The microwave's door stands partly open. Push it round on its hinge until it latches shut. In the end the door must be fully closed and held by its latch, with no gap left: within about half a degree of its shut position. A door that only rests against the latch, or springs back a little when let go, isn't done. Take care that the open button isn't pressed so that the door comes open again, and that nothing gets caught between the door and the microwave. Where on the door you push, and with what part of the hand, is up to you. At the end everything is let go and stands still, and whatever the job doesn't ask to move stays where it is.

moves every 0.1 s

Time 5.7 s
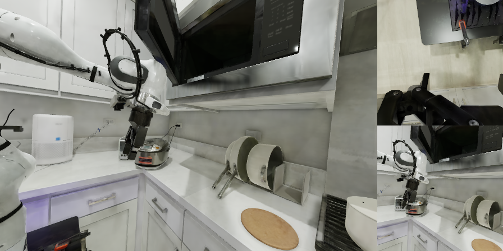C502 R449532357481596479442507581087e352467323

R493494499504501493460
R486487498507503486460
R480473497511504479460
R475462495513505475460
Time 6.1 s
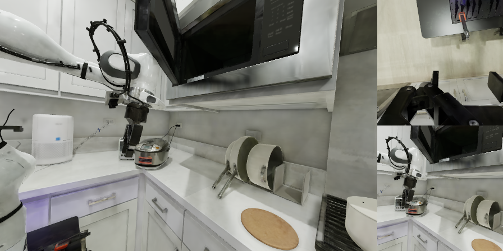C502 R448528357491598484444508582061e345470319

R475448493514505473460
R477441492514506472460
R482435493514506473460
R487432494513506474463
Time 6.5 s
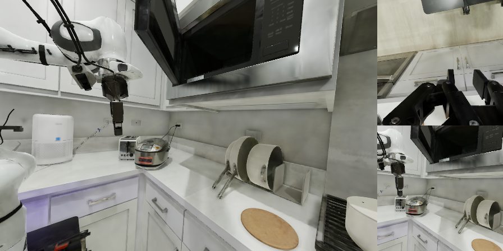C502 R442510355516599499449510586024e328480309

R493429495512506476472
R497426495512506478482
R502423495511506479491
R505421496511506480500
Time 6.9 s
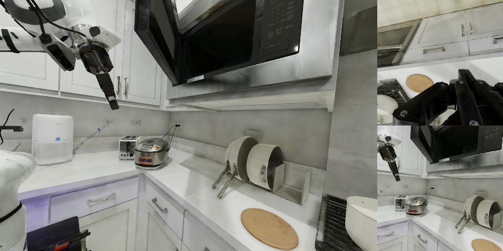C502 R440488353539592509455510589000e320488305

R508420496511506480500
R511420496511506480500
R514420496511506480500
R517420495511506480500
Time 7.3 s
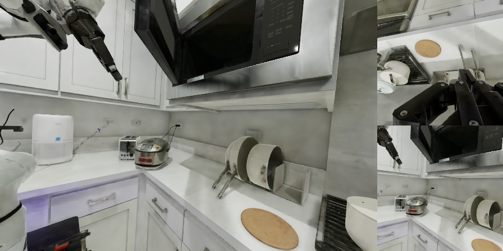C502 R443465352558579518461509591000e319489305

R522423495512506479500
R526426494512506479500
R531437493512506480500
R534447492511506481500
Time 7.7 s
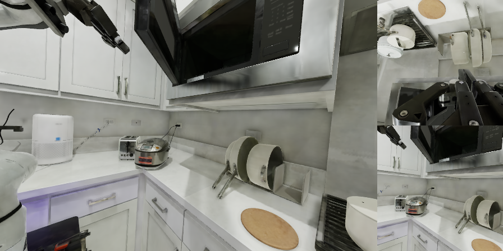C502 R449445351575561525465505594000e319489305

R535460493510506483500
R535469493509506484500
R535480493507506485500
R535488493507506486500
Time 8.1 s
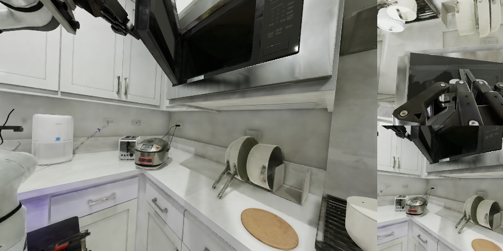C502 R459435350585545528469501595000e320488305

R535495492505504490500
R535499492503502493500
R539500492501500496500
R543499493500498496500
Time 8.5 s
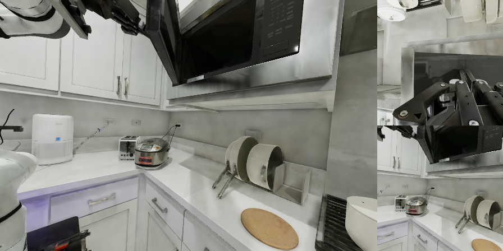C502 R468435348588539528470498595000e322486305

R549497496499496496500
R552496497499494496500
R547494498499494497500
R548491500499494497500
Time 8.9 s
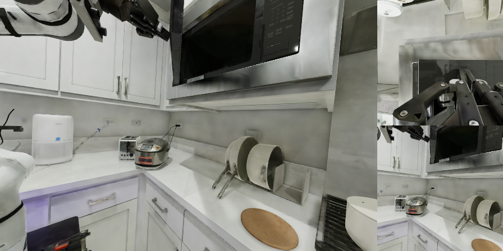C502 R482437347587537532466498594000e331482303

R549489502499494496500
R547488503499494496500
R550488504499494496500
R552488506500494496500
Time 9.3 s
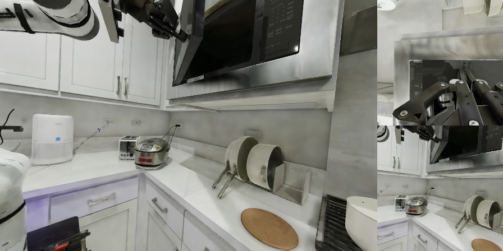C502 R494437348586535537461499592000e341479301

R549488506500494496500
R551488508500494496500
R551488509500495496500
R549488509500495496500
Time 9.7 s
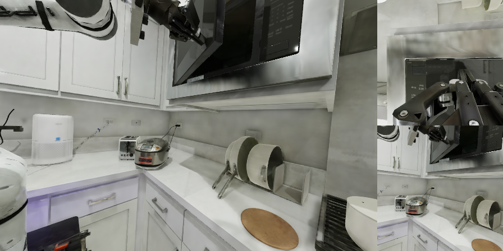C502 R508437350585532542456498590000e353475301

R550488511499495496500
R551487513499495496500
R548487513499495496500
R548487516500495496500
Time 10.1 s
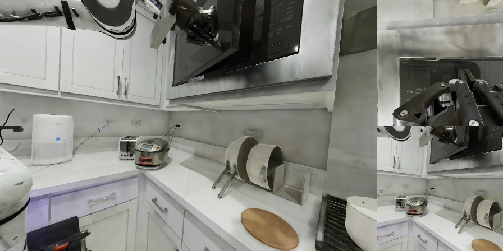C502 R521437354583531547451498587000e365473303

R547486517500496496500
R544486516500496495500
R540486515499497495500
R534486513499498496500
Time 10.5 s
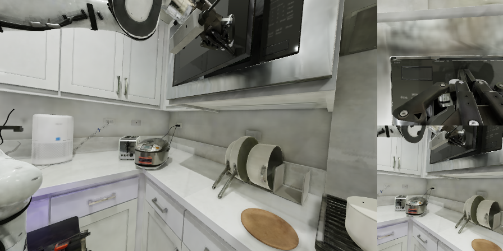C502 R532437359581529552447497585000e376472306

R528486511499498496500
R522486508499499496500
R516487505499499496500
R513488504499499497500
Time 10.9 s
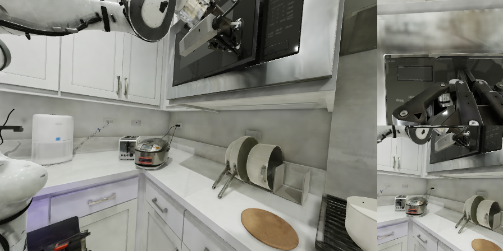C502 R538437362580528553445498584000e383472309

R512489503499499497500
R512490504499499497500
R511491505
R511491505
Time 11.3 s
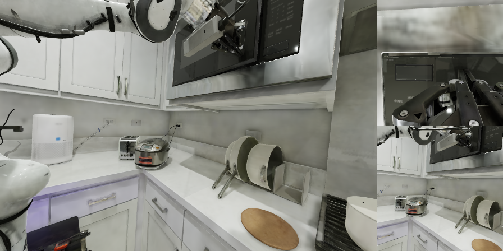C502 R541436363580527554444498583000e385472310

R510491504
R508491503
R505491501
R503491500
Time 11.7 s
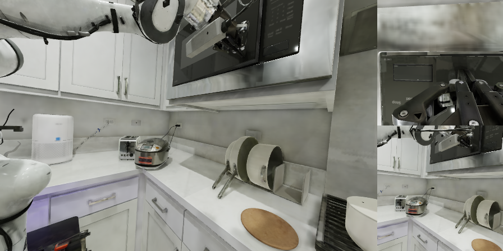C502 R542436364580526554444498583000e387472312

R503492499
R503493499
R503493499
R502494500
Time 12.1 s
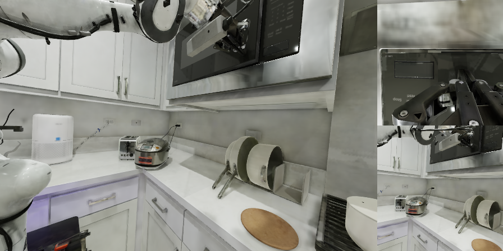C502 R543435364580526554444499583000e387472312

R501496500
hold
hold
R499502501
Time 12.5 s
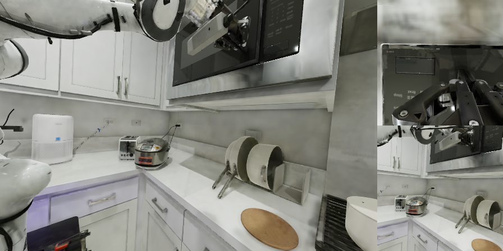C502 R543433364581525553445500583000e388471313

R499502501
R499502501
R499502501
R499502501
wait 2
R501501502
R502501503
R503501503
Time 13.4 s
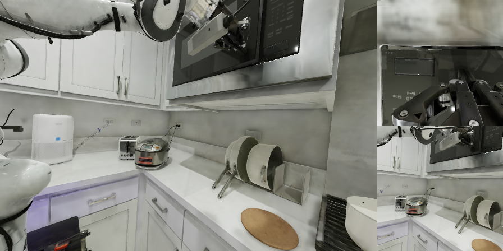C502 R543434364580526554445500583000e388471314

R504501504
R505501505
R505501506
R506501506
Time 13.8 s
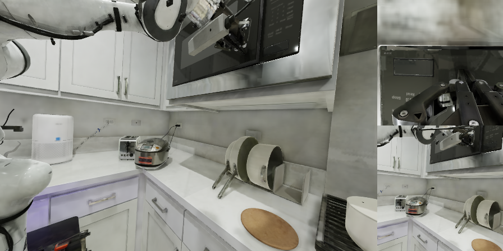C502 R544434365580526554444499583000e389472314

R507501507
R508501508
R509501509
R509501510
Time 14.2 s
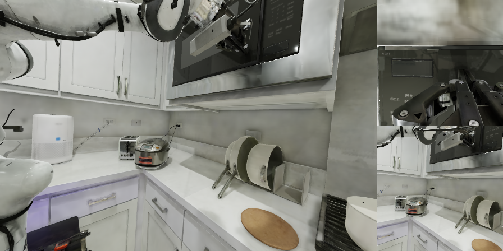C502 R545434366580526555444499583000e390472314

R510501510
R510501511
R510501511
R510501511
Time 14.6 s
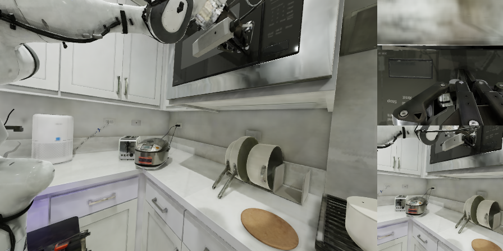C502 R547434367580526554444500583000e392472316

R510501511
R508501509
R505501507
R503501505
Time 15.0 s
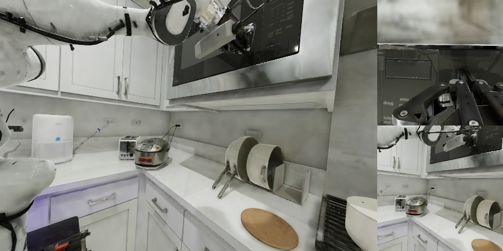C502 R549434369580526554444500583000e394472318

R502501504
R502501503
R502501503
R502501503
R502500503
R502500503
R502500503
R501500503
R501500503
R501500503
R501500503
R494500496
R487500490
